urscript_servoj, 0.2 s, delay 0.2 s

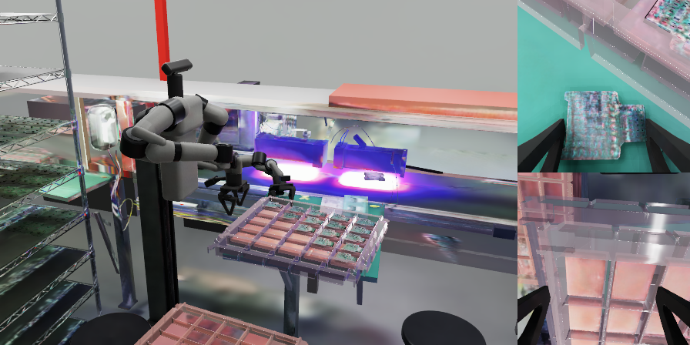R joints -25 79 -33 -139 -36 -45 -77, 307 -186 140, 2 -3 -100, 1 100 -3, 89. L joints 31 23 11 -137 -26 31 -74, 390 164 13, 38 -60 -71, -84 -54 0, 66. Camera 909 -1596 833, -32 88 -34, 94 34 0
servoj([-0.4434, 1.3844, -0.5799, -2.4186, -0.6330, -0.7876, -1.3410]) # right
rq_move(3) # right
servoj([0.5474, 0.4059, 0.1969, -2.3946, -0.4516, 0.5475, -1.2873]) # left
rq_move(68) # left

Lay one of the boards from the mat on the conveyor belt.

servoj([0.5498, 0.4014, 0.2981, -2.4474, -0.4192, 0.6072, -1.3423]) # left
rq_move(98) # left
